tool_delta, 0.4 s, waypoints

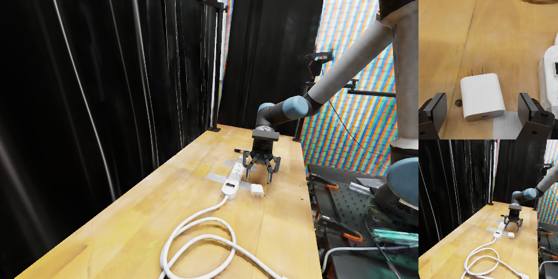R 193 371 519, -20 71 -67, -96 0 28, 61. Camera 423, 2 40 92, 100 -4 0

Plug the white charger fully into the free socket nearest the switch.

R494499533500501500500
